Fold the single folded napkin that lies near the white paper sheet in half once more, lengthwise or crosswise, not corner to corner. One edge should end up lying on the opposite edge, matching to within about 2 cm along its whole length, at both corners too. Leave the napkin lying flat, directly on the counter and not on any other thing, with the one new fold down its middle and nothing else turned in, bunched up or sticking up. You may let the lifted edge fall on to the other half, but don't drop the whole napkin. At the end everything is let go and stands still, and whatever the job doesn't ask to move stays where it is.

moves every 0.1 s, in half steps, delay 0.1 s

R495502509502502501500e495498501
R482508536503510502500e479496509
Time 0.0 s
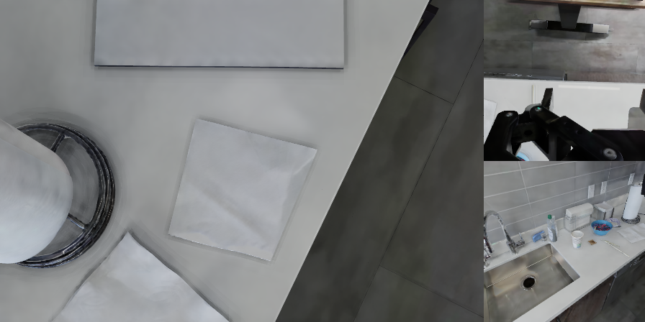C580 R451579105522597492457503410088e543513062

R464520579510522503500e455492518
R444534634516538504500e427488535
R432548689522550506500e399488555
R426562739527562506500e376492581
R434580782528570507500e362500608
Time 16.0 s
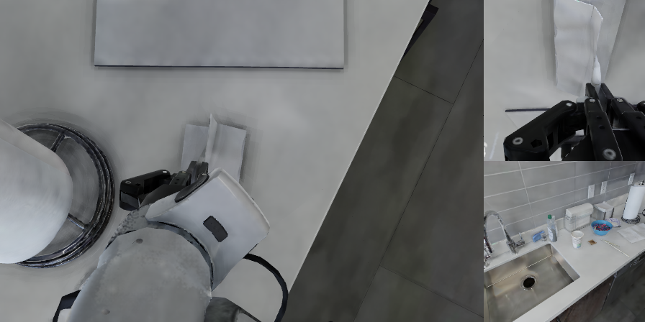C580 R484672283508586550401502513008e513574148

R488538521488496505492
R487538518488496505492
R490534517490496506492
R494534515490496506492
R497532514490496506492
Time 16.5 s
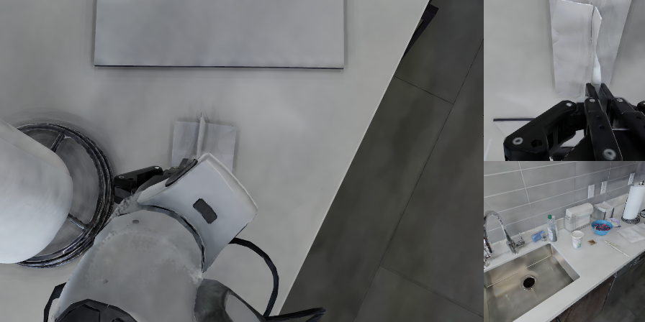C580 R482676285508588547401503511008e513580150

R498532512489498507492
R497534510489498507492
R499534506490498506492
R501532505492498507492
R505532503492500507492
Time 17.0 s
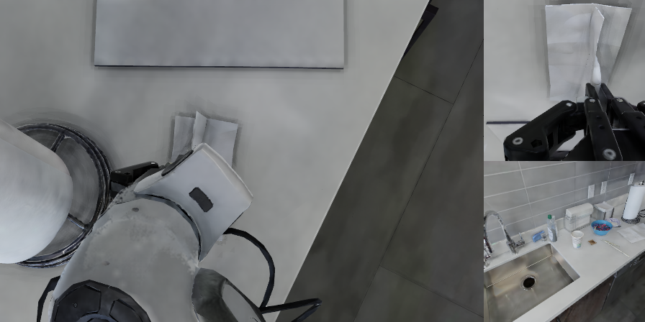C580 R481678286506589546400502509008e513584150

R508530502492500507492
R509530500491500504492
R509530500491500504492
R512528500492500502492
R507520504495498504492
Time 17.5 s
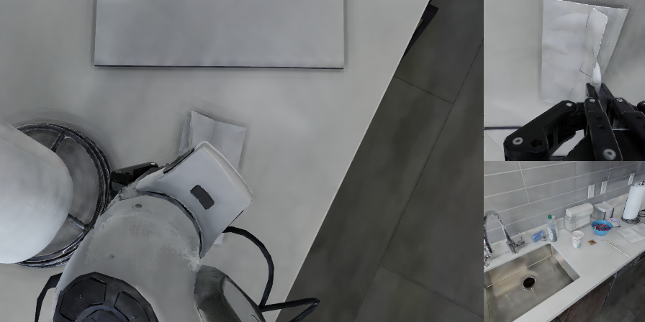C580 R482681285506590543401502510008e513586151

R500500512
R495484513
R492482509
R494486503
R496494500
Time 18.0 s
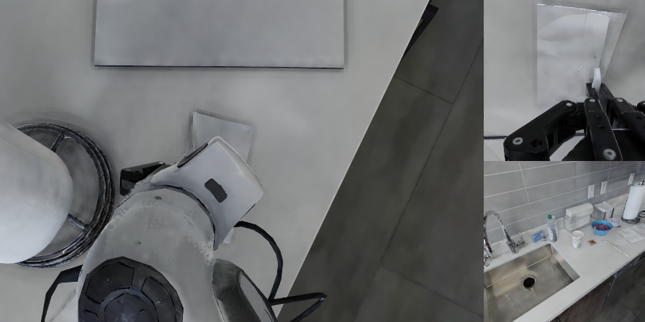C580 R482681286504590543400500509008e514590151

hold
hold
hold
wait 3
R500500496499500497529
R502500497499500497529
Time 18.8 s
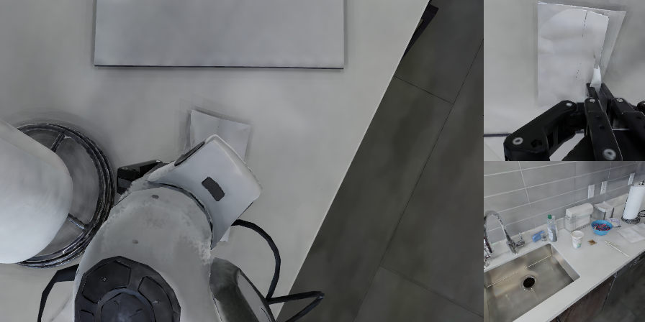C580 R481681286503590543400499509009e514589151

R502500497499500497528
R504500498501500498519
R504500500501502498510
R504498500
R503496502
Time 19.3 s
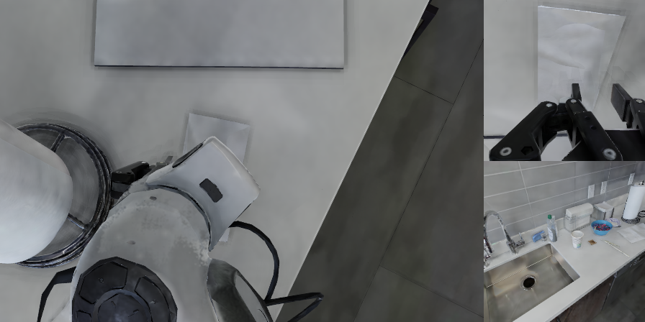C580 R481682286504591542400500509037e514590151

R502496501
R500496500
R500496500
R499496502
R500496500
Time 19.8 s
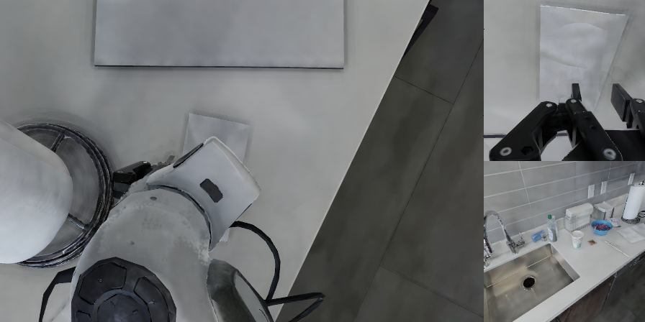C580 R482682286505590543400501509037e513589151

hold
R500484500
R500470500
R503442483
R509420464
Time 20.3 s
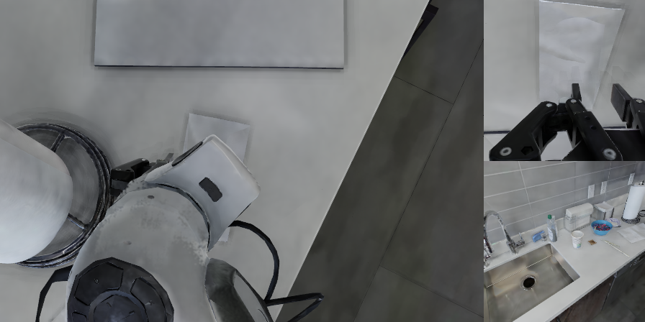C580 R481678286505590543400500510037e514584150

R516400431
R525388404
R524418413
R520452429
R512484451
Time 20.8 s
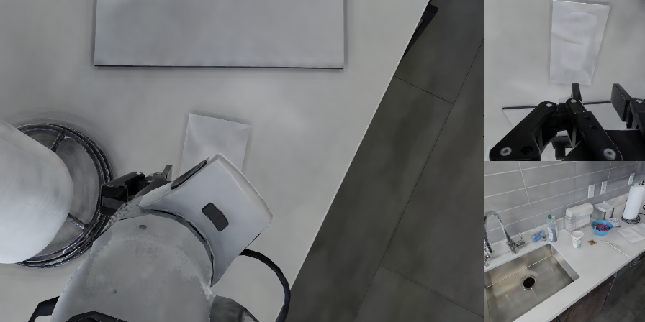C580 R484661277505590543401500511037e516565146

R502502471
R499512486
R495514497
R494508506
R494502510
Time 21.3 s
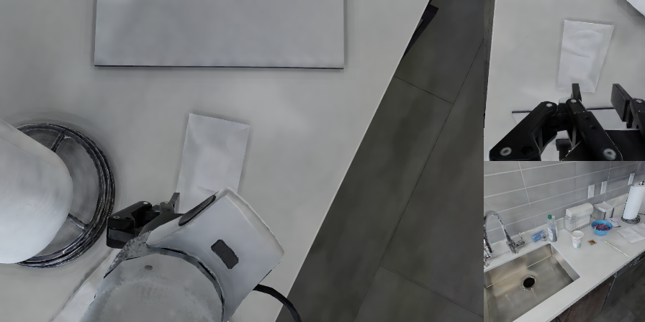C580 R485661273505590543400501510037e517558143

R493498512
R493498512
R495500513
R498500512
R499504511
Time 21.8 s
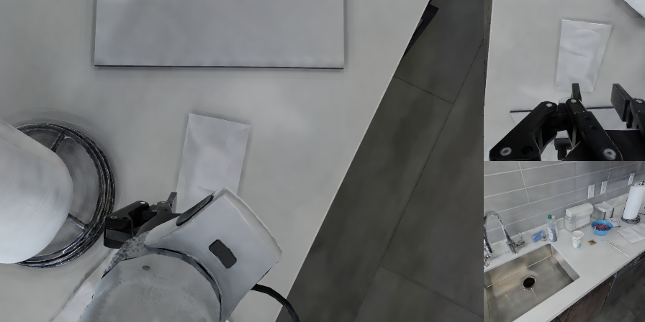C580 R484661273504590543400500510037e517558143

R499506506
R500508504
R499506502
hold
hold
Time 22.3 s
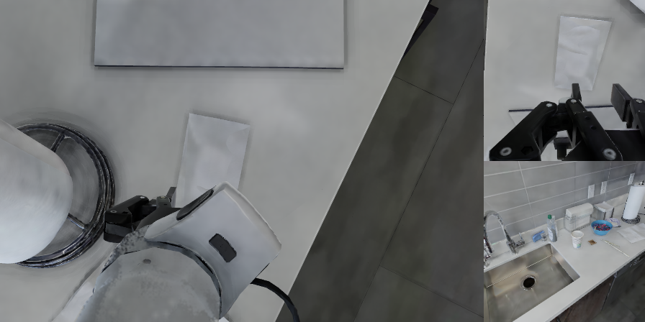C580 R484662274504590543400500510037e517559144

hold
R502498497
R502498497
R502498497
hold
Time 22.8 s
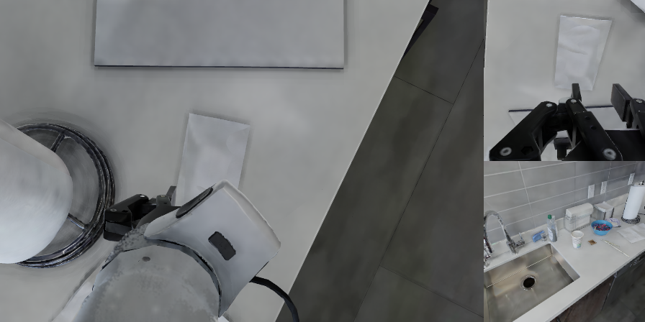C580 R484662274504590543401500510037e517559144

hold
hold
hold
hold
hold
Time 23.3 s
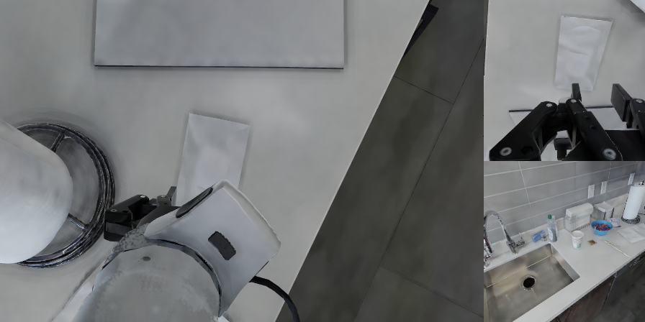C580 R484662274504590543400500510037e517559144

hold
hold
hold
hold
hold
